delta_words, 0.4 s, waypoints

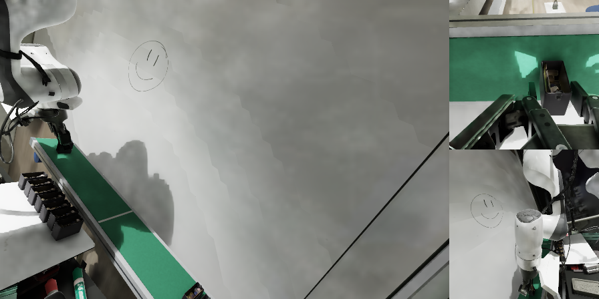R -484 427 684, 22 91 35, -85 0 52, 42. Camera 511, 12 23 97, 89 -45 0

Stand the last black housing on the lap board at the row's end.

R left 2 down 1 near 1 tipaway 0 close 4
